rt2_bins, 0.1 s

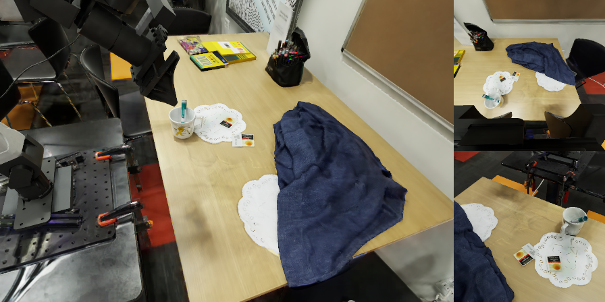R 340 -4 338, 76 0 -65, -2 -100 -2, 74. Camera 264 -476 650, 31 62 -72, 93 -37 9

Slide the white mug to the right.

0 134 133 124 127 134 134 0
